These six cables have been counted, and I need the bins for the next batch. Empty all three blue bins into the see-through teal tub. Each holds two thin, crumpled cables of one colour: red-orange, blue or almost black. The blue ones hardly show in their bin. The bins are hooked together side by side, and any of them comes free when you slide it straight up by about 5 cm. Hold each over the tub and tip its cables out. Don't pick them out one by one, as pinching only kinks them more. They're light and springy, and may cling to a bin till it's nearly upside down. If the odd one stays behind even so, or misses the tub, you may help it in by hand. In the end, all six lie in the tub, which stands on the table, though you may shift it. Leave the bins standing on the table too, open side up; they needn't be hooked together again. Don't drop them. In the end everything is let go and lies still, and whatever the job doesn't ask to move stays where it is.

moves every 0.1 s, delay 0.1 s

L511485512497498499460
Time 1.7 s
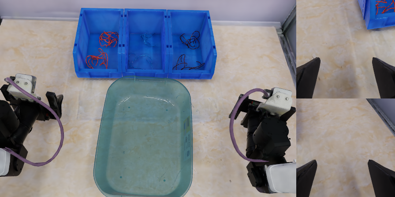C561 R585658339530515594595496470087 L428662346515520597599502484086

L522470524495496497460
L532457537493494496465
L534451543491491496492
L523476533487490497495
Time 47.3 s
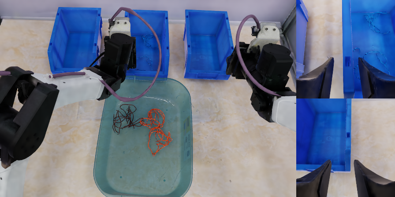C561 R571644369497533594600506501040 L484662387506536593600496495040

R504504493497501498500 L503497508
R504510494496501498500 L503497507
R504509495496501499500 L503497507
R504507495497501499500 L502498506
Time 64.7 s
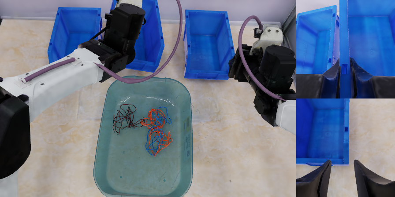C561 R572645367498536593600505500040 L477639384485536592596526505010

L534533523504515468490
L536519521505516472490
L535514519506516475490
L535508518507516477490
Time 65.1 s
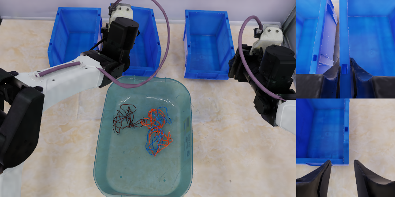C561 R572645367498536593600505500040 L475653386486540590598517507010

L536502517508517478490
L535506516507517479490
L535508514506517481490
L535510513505517482490
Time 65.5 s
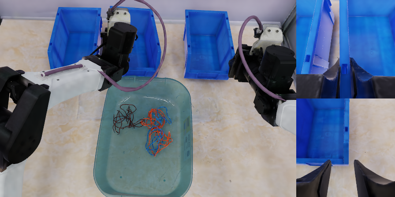C561 R572645367498536593600505500040 L476656388487538592599512509010

L534510511504518483490
L533508510503518484490
L532509508502518485490
L532510508502518486490
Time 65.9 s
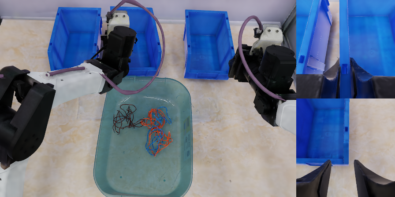C561 R572645367498536593600505500040 L476657389488535593599509510010

L532513508501519487490
L532515507501519487490
L531516507501519488490
L531515505500519488490
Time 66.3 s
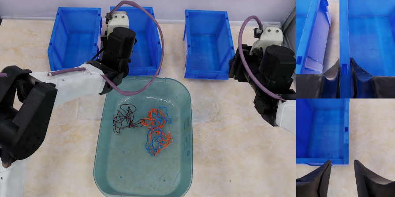C561 R572645367498536593600505500040 L477658389488534593599506510010

L531514505499519489490
L531513504499519490490
L531513504499519490490
L531513504499519490490
L531512504499519490490
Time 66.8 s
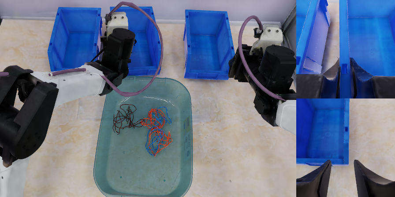C561 R572645367498536593600505500040 L477659390489533594599505510010

L530511503498519491490
L529510501498518492490
L528508499497517494490
L527506497497516495490
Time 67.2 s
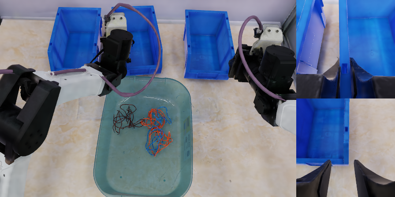C561 R572645367498536593600505500040 L478660392493532595600500508010

L525505496497515496490
L523504496497513497490
L519504496497512497490
L516503497497510498490
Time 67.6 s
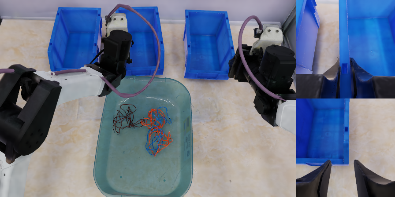C561 R572645367498536593600505500040 L480661392499532595600498502010

L512503497497508498490
L509502497498506499490
L506502498498504499490
L504502498498502499490
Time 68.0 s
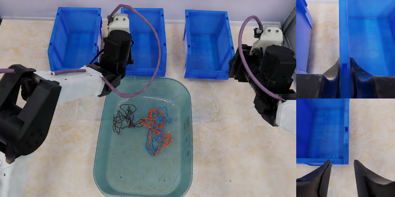C561 R572645367498536593600505500040 L483661392504533594600497497010

L502502498
L501502498
L501502498
L501502498
L501502498
L501502498
L501502498
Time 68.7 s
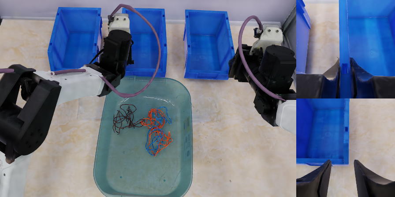C561 R572645367498536593600505500040 L483661392505533594600497496010

L501502498498500500530
L501502498499500500530
L500501499500500500527
L497490505505497500500
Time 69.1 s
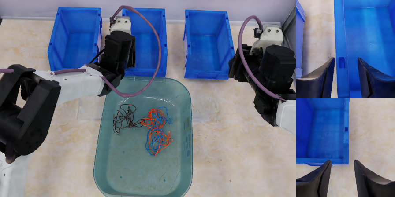C561 R572645367498536593600505500040 L484665389509540591600497492039

L497486508507497499500
L497486508507496499500
L497486507507496499500
L497488507506497499500
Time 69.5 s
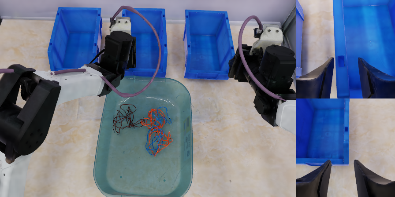C561 R572645367498536593600505500040 L484664390508539592600496493039

L498490505505498499500
L499486491
L498480477
L498471461
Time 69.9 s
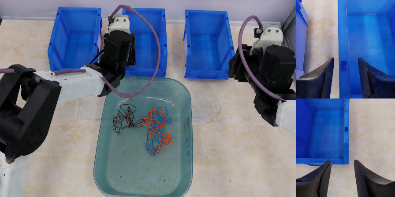C561 R572645367498536593600505500040 L483664388505537593600497496039

L499453455
L499442453503500498500
L497445451
L495468465
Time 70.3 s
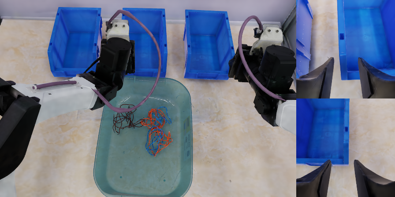C561 R572645367498536593600505500040 L484649375508532594600496493039

L494490478497499501500
L494506491495499502500
L493514494494499503500
L494511495494499502500
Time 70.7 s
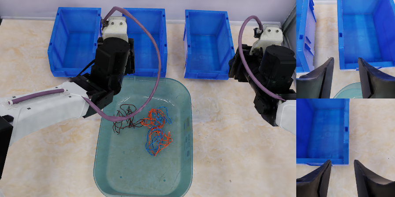C561 R572645367498536593600505500040 L484644370507531595600495494039

L495509496495499502500
L496507496496499501500
L497504498
hold
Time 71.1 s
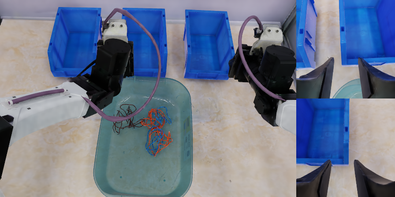C561 R572645367498536593600505500040 L483647369506535594600497495039

hold
L501497500
L501497500
L501497501
L500497501
L500497501
L500497501
L501497501
L501497500
L501497500
L500497501
L500497501
L500497501
L501498500
L501497501
L500498501
L500498501
L500498501
L501498500
L501498500
hold
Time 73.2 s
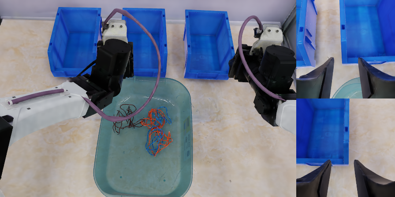C561 R572645367498536593600505500040 L483647369506535593600496495039

hold
hold
hold
hold
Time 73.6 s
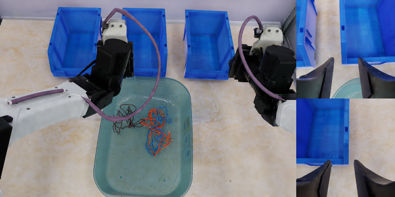C561 R572645367498536593600505500040 L483646369506535594600496495039

hold
hold
hold
hold
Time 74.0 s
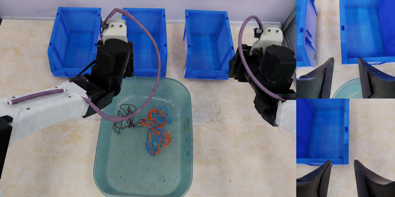C561 R572645367498536593600505500040 L483646369506535594600496495039

done
